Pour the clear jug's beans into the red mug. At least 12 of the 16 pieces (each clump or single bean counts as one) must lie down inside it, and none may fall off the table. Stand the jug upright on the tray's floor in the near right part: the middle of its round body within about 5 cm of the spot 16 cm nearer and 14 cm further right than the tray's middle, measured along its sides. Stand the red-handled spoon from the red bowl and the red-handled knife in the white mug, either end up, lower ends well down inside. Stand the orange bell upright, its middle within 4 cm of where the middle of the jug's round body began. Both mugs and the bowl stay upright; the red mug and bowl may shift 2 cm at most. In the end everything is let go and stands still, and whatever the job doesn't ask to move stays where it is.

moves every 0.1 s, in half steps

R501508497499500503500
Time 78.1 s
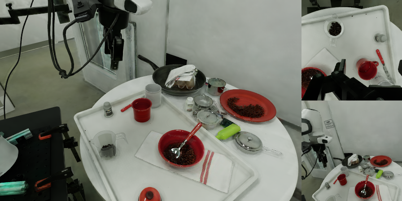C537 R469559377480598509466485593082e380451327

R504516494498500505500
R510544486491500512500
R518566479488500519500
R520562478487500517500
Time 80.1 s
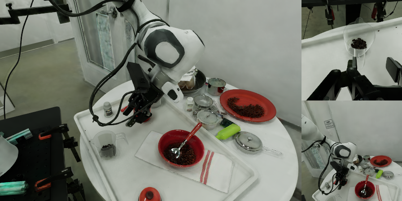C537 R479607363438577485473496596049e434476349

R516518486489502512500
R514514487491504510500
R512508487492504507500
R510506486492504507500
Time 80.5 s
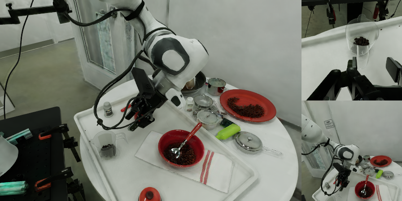C537 R480610362435574484473497596049e438480350

R510506486492504507500
R508508487490504508500
R507504489492502507500
R506500492493502505500
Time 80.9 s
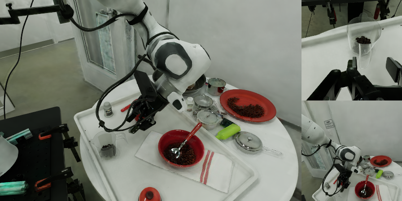C537 R481613362433572483474498596049e440483351

R506494492493502505500
R504490492495502504500
R504490492495502504500
R503490490494502502500
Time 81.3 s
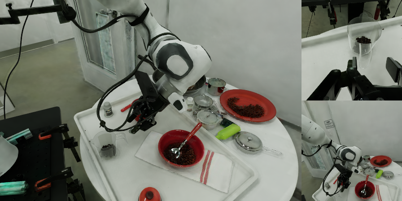C537 R481612361432572483474498596049e441484351

R504492492
R501496496
hold
hold
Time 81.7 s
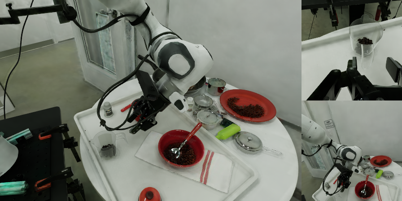C537 R481612360432571482474500597049e441484351

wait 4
R496504501
R494510500
R482526496
R475540494
R475540494
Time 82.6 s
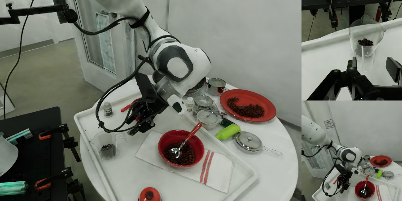C537 R479614360431570481474500597049e442485351

R475542494
R477538495
R477534495
R480530496
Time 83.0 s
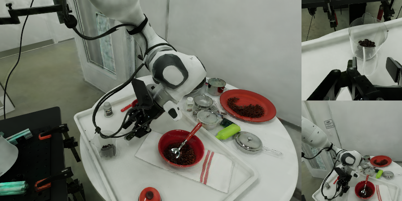C537 R476619359430569481474501597049e443486351

R484526497
R484522497
R484522497
R484522497
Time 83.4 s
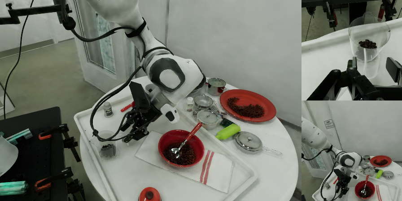C537 R474621358430569481474501597049e443486351

R487518498
R489516500
R489514500
R492512501
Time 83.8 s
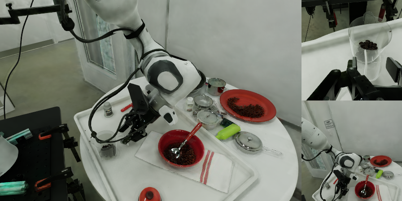C537 R473622358430569481474501597049e443486351

R494512500
R496510501
R496510501
R496508501
R496508501
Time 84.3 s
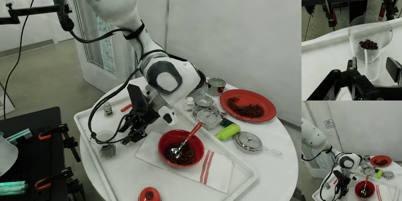C537 R473623358431570481474501597049e443486351

R494506502
R496500501
R496496501
R499494503
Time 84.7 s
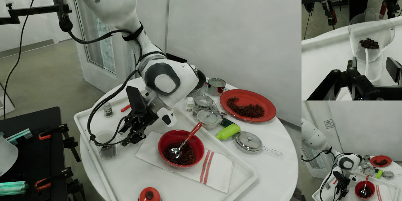C537 R472625358432571481474501597049e443486351

R499492503
R499492503
R499496503
hold
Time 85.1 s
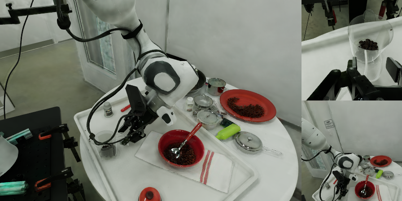C537 R472623358432571482475501597049e442485351

hold
hold
hold
hold
hold
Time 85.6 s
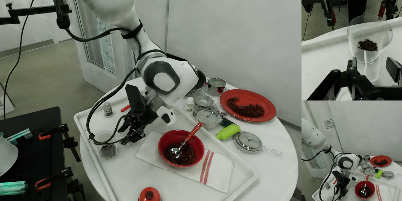C537 R472623358432571482475500597049e442485351

R502502499500500500460
R502502499500500500460
R502502499500500500460
R502502499498500501462
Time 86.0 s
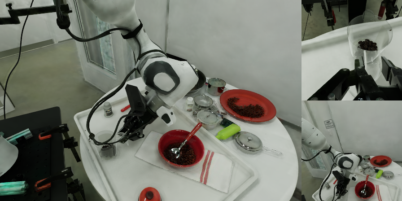C537 R472624358432571482475500597026e442485351

R502502499498500501471
R502502499498500501476
R502502499498500501476
R502502499498500501476
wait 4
R502496499
R502490499
R509470507501504496490
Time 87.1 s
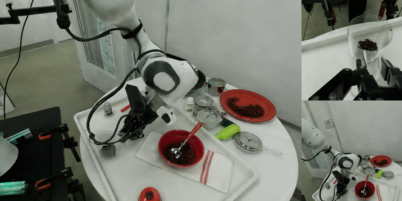C537 R472623358432571482474500597024e441485351

R516452516501506491490
R531428536500512481490
R541410551500518470490
R553402566498522458490
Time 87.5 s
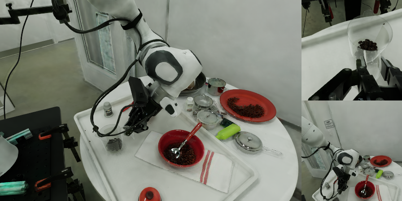C537 R479617363438577485479502598024e438481351

R557402573498524452490
R554408575496526451490
R549414574496528451490
R548420572493528449490
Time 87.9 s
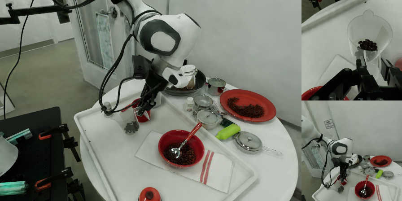C537 R491605376458590490492508599024e429472351

R550424570491526450490
R547432562490524453490
R547440556487522456490
R537454538487516464490
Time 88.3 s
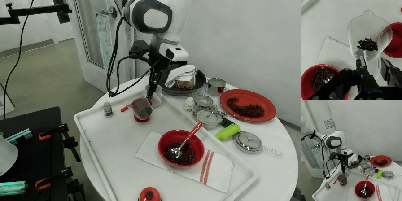C537 R500596388478597490506512599024e422468353

R535466534488516466490
R537476532489514468490
R538480529488514470490
R529482522490510476490
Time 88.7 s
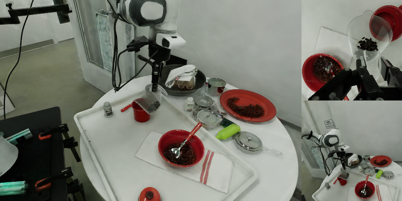C537 R505593394491599486515516598024e420467355

R528486520491508480490
R529492515492506482490
R528496514492506482490
R526498514492506484490
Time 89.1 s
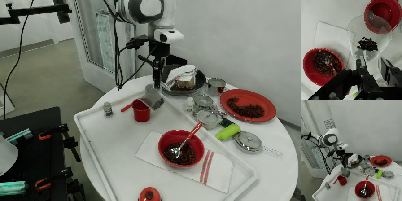C537 R508592397499598483520517596024e419467357

R524500513493504486490
R524500513493504487490
R523498511493504487490
R523498511493504487490
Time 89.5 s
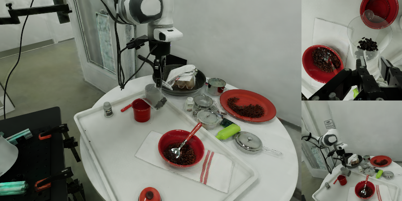C537 R510593399503598480523519596024e419468359

R520498508497502491490
R515498505497500492490
R513498500498500494490
R510496499
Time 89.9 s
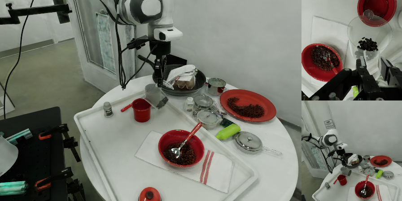C537 R511593400504598480524519595024e420469360

R510496499
R508496499
R506498500
hold
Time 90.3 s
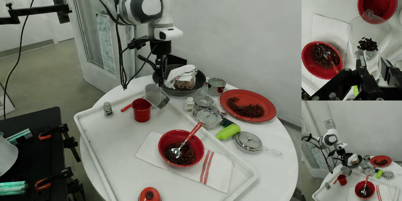C537 R512593400506598479524519595024e420469360

hold
hold
hold
hold
R496500501499500498490
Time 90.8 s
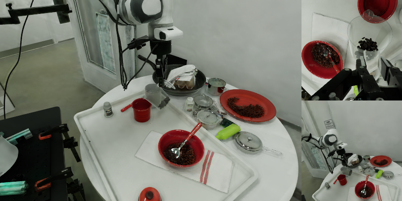C537 R512593400507597479524519595024e419469360

R495500504498500494490
R487502507492500484490
R477504508489500474490
R465506508486500465490
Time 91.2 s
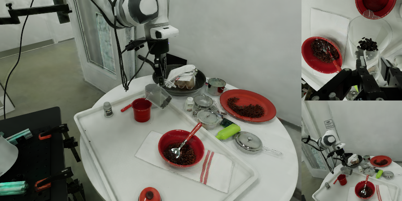C537 R513593402516595474526521594024e418469362

R454504508483500457490
R446500504482500453490
R442496503484502453490
R441496501484502453490
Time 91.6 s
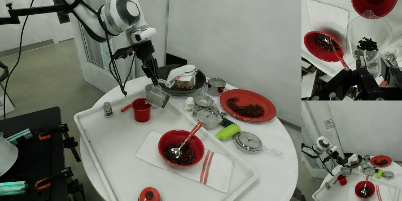C537 R507595405540584464531524592024e411468367

R445496500483502451490
R448496497482502453490
R453496493480504456490
R463498492482504460490
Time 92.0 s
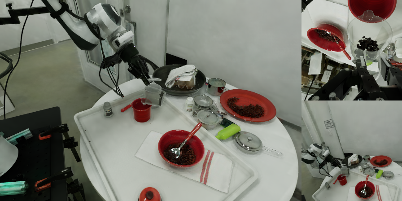C537 R499596408559569459536523590024e403468373

R473498490482504462490
R481498488484504467490
R485498486483504470490
R485496488484504472490
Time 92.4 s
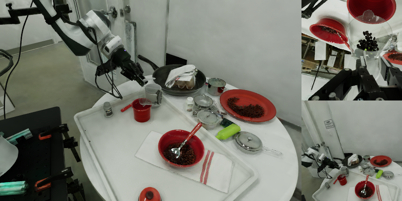C537 R495598409569556455540522589024e399471379

R486494490484504472490
R487494494484504472490
R488494496484502472490
R496492495488502479490
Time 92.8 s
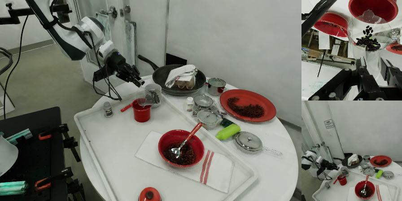C537 R491599410575545452543521588024e395475384

R496492495489502481490
R498490494487504481490
R497488492487504481490
R494490496487504481490
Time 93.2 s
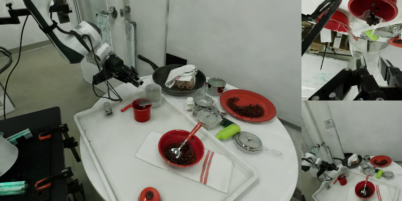C537 R490599410578537450545521587024e393478388

R492494496486502479490
R494494496488502483490
R495494493489502487490
R499490492490504491490
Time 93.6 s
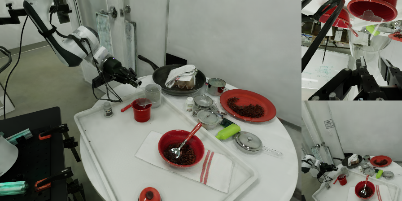C537 R489600411581530449546520586024e391481391

R503488490494504494490
R503486490494504496490
R502488489495504498490
R502488487495504498490
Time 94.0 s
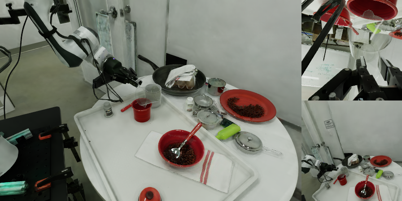C537 R489599411581528449547520586024e391482392

R500492489
R499494492
R498498494
R497500497
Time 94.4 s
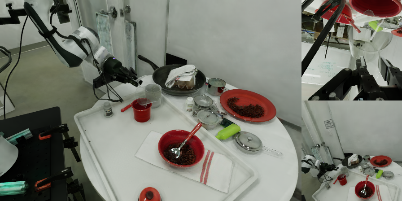C537 R489598410581526448548520585024e391482392

hold
hold
hold
hold
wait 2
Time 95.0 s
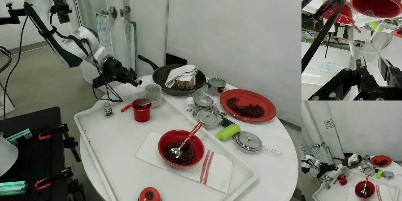C537 R489598410581527447548521585024e391482392

hold
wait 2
R504498499501500504490
R506496498502500506490
R515488495508500516490
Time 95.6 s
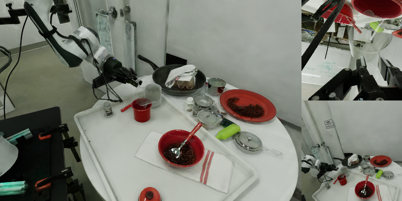C537 R489598410580527447548522585024e391481391

R521482493514500527490
R528472488520500540490
R532462482525500546490
R524458472526498550490
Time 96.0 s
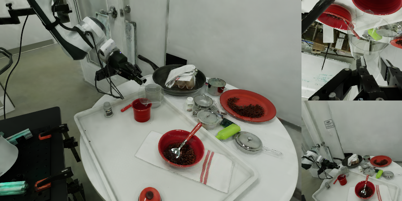C537 R495594409574543448546525585024e396475383

R513458466528498550490
R496472457530498551490
R485486452530498551490
R477502447533496552490
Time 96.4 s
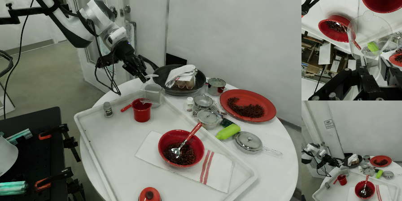C537 R497590403560565454541525588024e401465369

R476512445533494552490
R478518442533492552490
R480520441530490551490
R480520443530488549490
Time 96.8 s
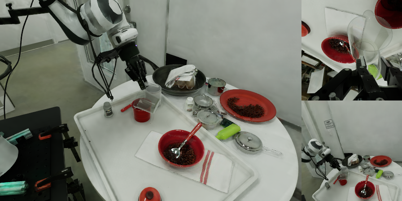C537 R496593393539585465533523592024e403460357

R481520445530486549490
R481520445527484548490
R483520446525482546490
R487520445522480545490
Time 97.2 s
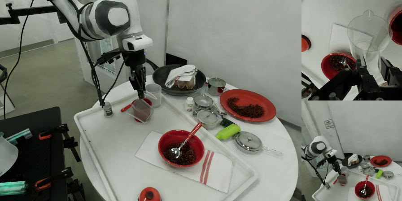C537 R493596384516596477521519596024e406459351

R489520444522478545490
R490520440516476545490
R493520439511474545490
R500522441509472544490
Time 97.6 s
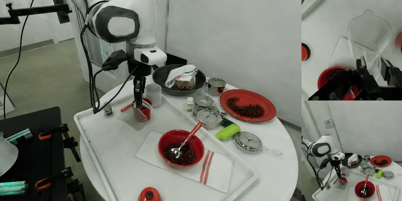C537 R490599374493599487504514599024e410459347

R507526440506470542490
R510532437502468542490
R512534437500466542490
R512536437497464539490
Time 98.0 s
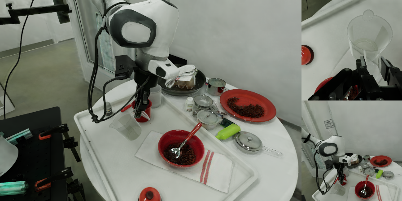C537 R488601364474595486483509598024e416463348

R514536438496464537490
R514536436494462536490
R515536433491460535490
R517534428487456530490
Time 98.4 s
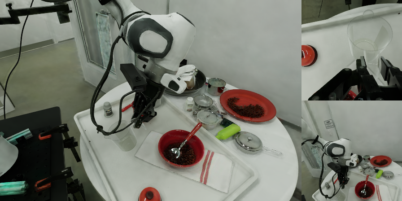C537 R487605355459589479462504592024e425468350

R518534424485454529490
R518532424483452525490
R518532424483452523490
R518534424482450521490
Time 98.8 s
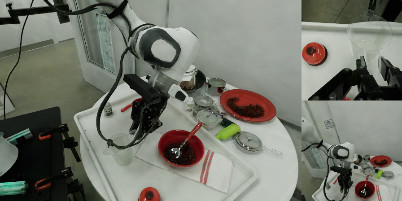C537 R486609346454581464439501579024e430474353

R516534425481450519490
R515540429483452517490
R516542437483458512490
R518536454486468507490
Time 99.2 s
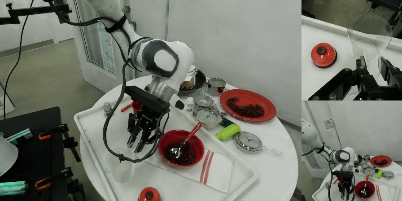C537 R486613337456574449423497564024e434478355

R520538466490476501490
R523538475492482496490
R524538479492486494490
R523534481494488494490
